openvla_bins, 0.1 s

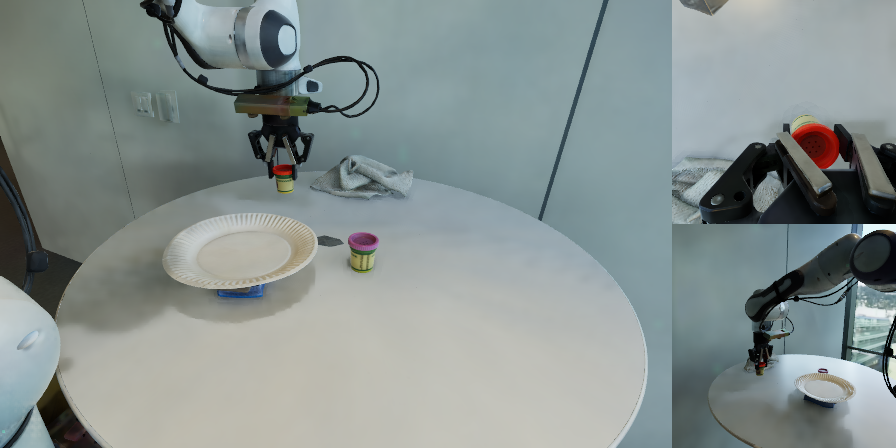R -119 -111 829, -2 89 45, -99 -9 13, 50. Camera 346, 3 -90 -44

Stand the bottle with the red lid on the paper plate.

127 133 107 128 126 128 30
